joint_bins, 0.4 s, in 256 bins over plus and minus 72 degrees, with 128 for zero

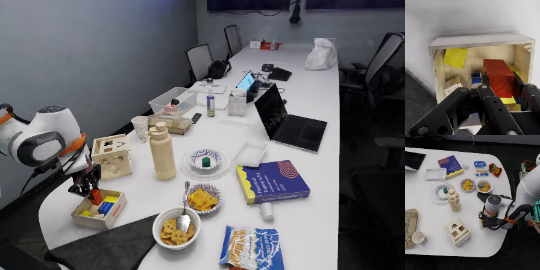R joints 61 31 -21 -143 49 169 75, 375 216 87, 3 -1 -100, 99 16 3, 29. Camera 36 -407 677, 76 38 -53, 42 -91 -4

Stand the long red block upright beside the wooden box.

132 124 123 126 123 126 132 0
